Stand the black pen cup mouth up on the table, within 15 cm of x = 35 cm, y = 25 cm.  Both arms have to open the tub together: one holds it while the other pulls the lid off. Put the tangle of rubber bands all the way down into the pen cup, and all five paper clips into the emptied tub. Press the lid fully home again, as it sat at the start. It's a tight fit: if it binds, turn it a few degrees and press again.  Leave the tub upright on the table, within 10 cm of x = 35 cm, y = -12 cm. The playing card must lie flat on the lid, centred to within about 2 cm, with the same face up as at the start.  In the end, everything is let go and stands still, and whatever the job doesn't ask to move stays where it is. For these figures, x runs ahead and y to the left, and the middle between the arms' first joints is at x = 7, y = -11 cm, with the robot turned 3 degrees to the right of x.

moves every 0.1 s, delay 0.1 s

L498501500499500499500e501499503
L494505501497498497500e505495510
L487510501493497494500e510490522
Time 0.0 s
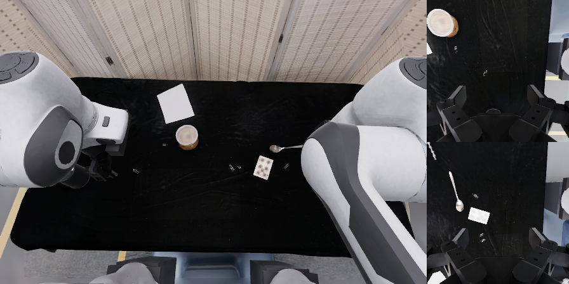C566 R560636298499600500493500400085e556552179 L435637303502600500497500400085e432552185

L478517502488494489500e514484538
L468525503484493484500e516478558
L460531506481491478500e513475578
L455535510481489473500e503474595
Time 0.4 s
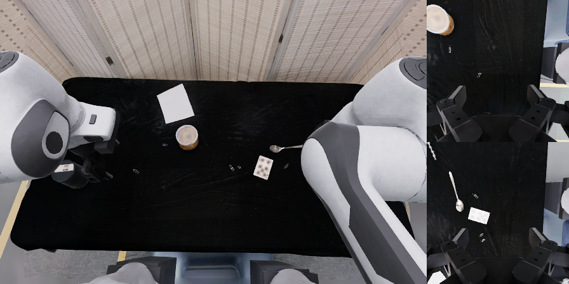C566 R560636298499600500493500400085e556552179 L428642301513599492504491400085e435549193

L450539513483487467500e489478607
L445541515487485462500e471485612
L440542515492483458500e452495611
L434542515499480456500e433506603
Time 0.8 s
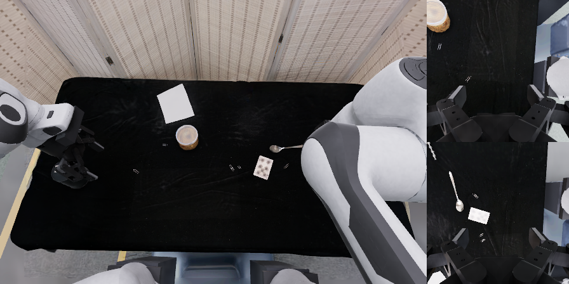C566 R560636298499600500493500400085e556552179 L413652303546587485513476404085e432545216

L428542514506478456500e416518590
L423542512513475458500e405529573
L418542508519473461500e399538555
L417540503524472465500e396546534
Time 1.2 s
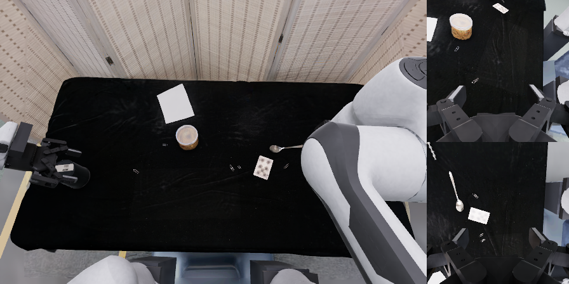C566 R560636298499600500493500400085e556552179 L391664304578562509529477407085e411549236

L418538498527471471500e399551515
L423536494528472477500e408553500
L430532492527474482500e420552490
L441527491524477486500e434547484
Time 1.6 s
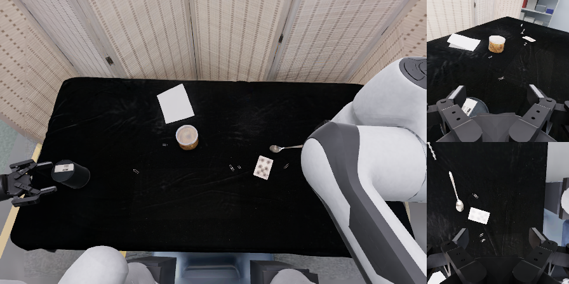C566 R560636298499600500493500400085e556552179 L367675300581534547553491416085e387560240

L453520493520482490500e449540484
L468513498515488494500e465530488
L482506503510494496500e479519493
L492500507506497498500
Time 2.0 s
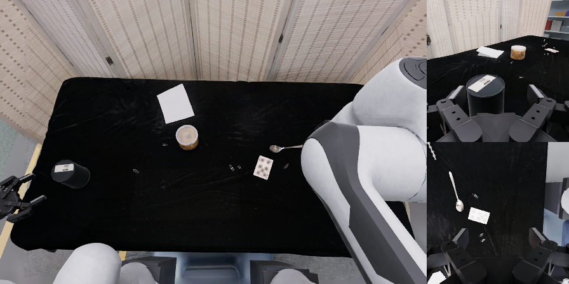C566 R560636298499600500493500400085e556552179 L356681295574521564566498425085e375569236

L497497509504499499500
L498497508504499499500
L498498505503499499500
L498499504503499499500
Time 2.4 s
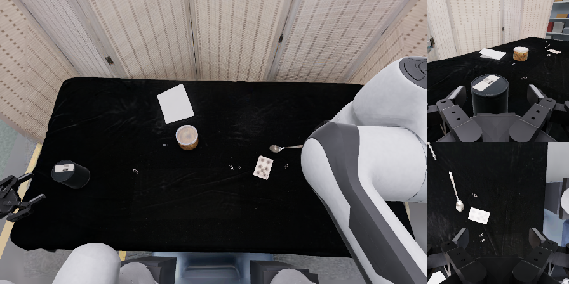C566 R560636298499600500493500400085e556552179 L355680297574520564566499425085e373570236

L498499502503499499500
hold
hold
L499502500
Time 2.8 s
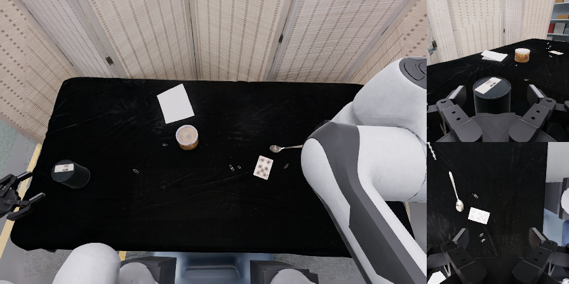C566 R560636298499600500493500400085e556552179 L355680298574518565566500425085e373571236

L499503500
L500502501
hold
hold
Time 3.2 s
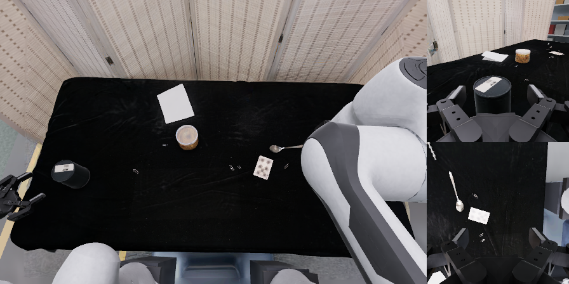C566 R560636298499600500493500400085e556552179 L355680298574517566566500425085e372571236

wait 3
L502504502
L504508505
L509519512
L512529518
L516535522
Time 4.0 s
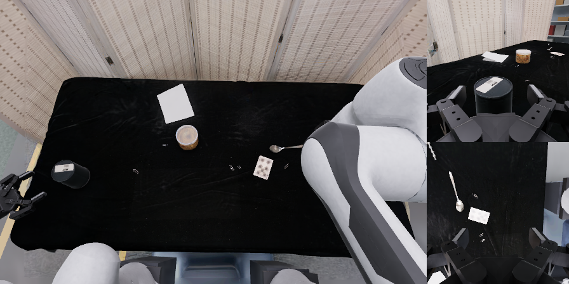C566 R560636298499600500493500400085e556552179 L356682300573516566567501425085e371573237

L518536523
L518530521
L518522519
L517515517
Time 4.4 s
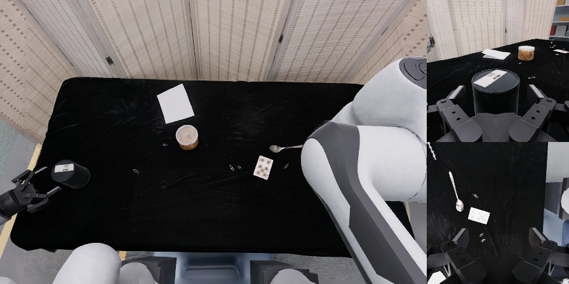C566 R560636298499600500493500400085e556552179 L361691306574515566567500425085e369577240

L517510516
L518509515
L520508514
L519508510
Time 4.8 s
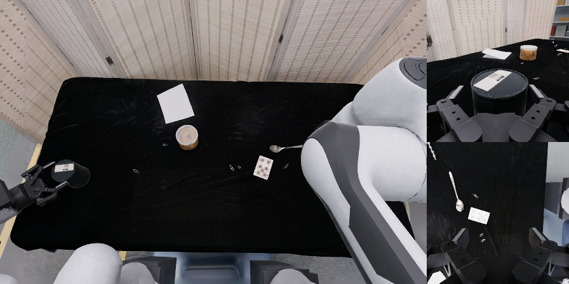C566 R560636298499600500493500400085e556552179 L365692311574515566566500425085e369578242

L517508508
L512507503
L509506500
L506505499
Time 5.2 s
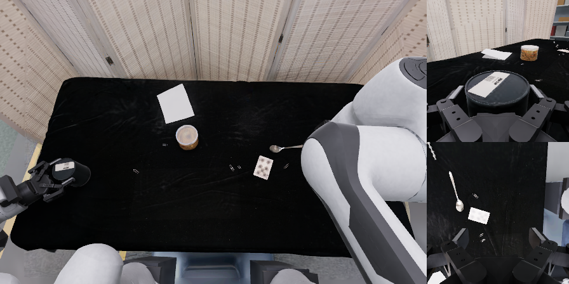C566 R560636298499600500493500400085e556552179 L368693314574515565566500425085e369578244

L505504498
L505504498498500502460
L505504498498500502460
L505503499498500502460
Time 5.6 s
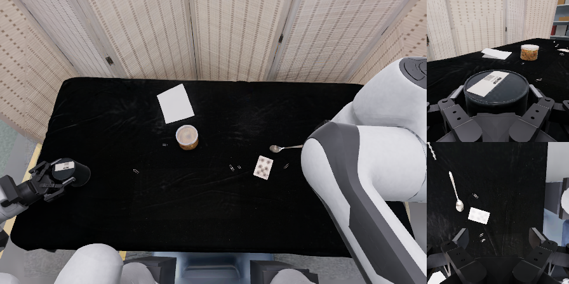C566 R560636298499600500493500400085e556552179 L368693314574515565566500425080e369578244

L505503498498500502460
L505503498498500502460
L504503498498500501460
L502497498
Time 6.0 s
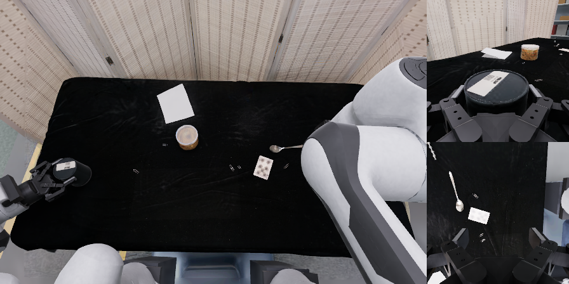C566 R560636298499600500493500400085e556552179 L369693314574516566566500425080e370577244

L501490498
L503478498498501500490
L505466498498502500490
L517461498494505499490
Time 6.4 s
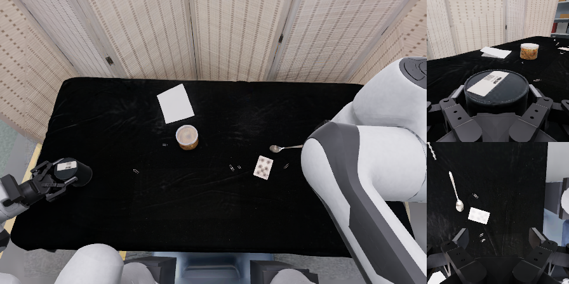C566 R560636298499600500493500400085e556552179 L370692314574518565566501425080e373574244

L529460497490507498490
L528467496490507497490
L536474495488509497490
L540480493486510497490
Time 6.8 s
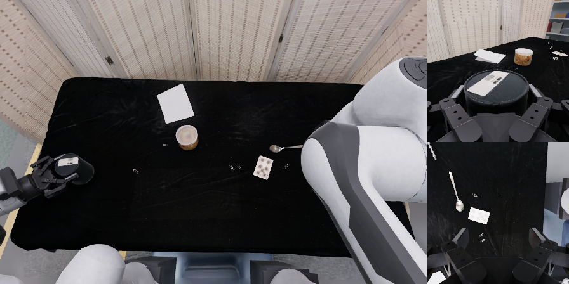C566 R560636298499600500493500400085e556552179 L378683315577522560562495422080e380567244

L542484493485511497490
R492500500500500501500 L545485494484512497490
R485501500500500502500 L546483495484512497490
R478501500 L544483495484512497490
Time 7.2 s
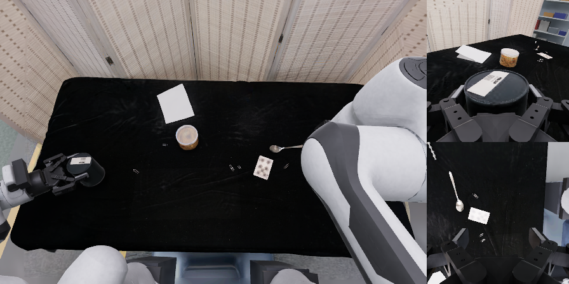C566 R560636298499600500493500400085e556552179 L391681314583527549554482418080e388561246

R465501501500499504460 L543483494484511498490
R455502501500499506460 L543483494484511498490
R448503501500500507460 L543483494484511498490
R460503501500500505465 L530485494488509498490
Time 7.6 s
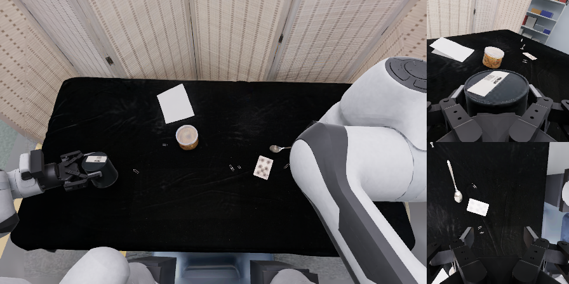C566 R550636298494600500495500400056e557552179 L405679313588531536545470416080e395557247

R460504502500501505480 L529486494487509498490
R458504503500501506491 L531486494486509498490
R451505504500501507500 L536485494485510498490
R462506503500500505500 L528487495488509499490
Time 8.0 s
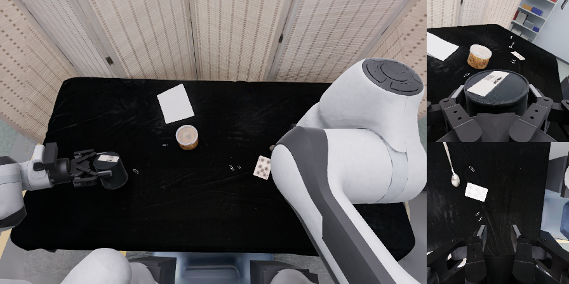C566 R538636298488599501496500400036e558552180 L415676313591533526538460417080e400555247

R460507504499500505500 L530486495488509499490
R457508504499500505500 L531486495486510499490
R451508505499500506500 L536485495485510499490
R461507504499501505500 L527486496488509499490
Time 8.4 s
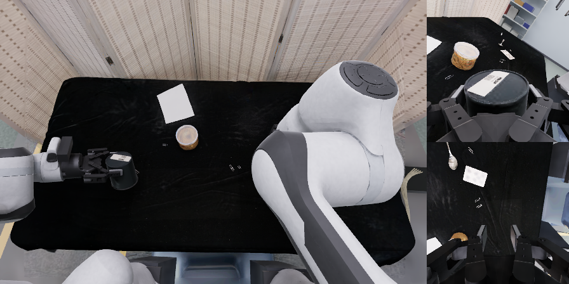C566 R527636298484599501497501400036e559552181 L425675312593534515531451419080e404553248

R459506504498501505500 L522487496490508499490
R456505505498501506500 L516488495491506499490
R449505506499500507500 L515488495490506499490
R459505506499500505500 L510489495492505499490
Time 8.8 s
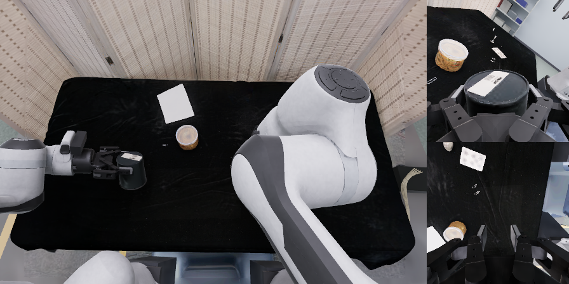C566 R516637298478598501498501400036e560550184 L433674312593535507527445421080e407553249

R458506505498500505500 L506489495479499498490
R455506505498500505500 L501489496466492498490
R449506506498500506500 L498489496456488497490
R459505505498501505500 L497489496466491498490
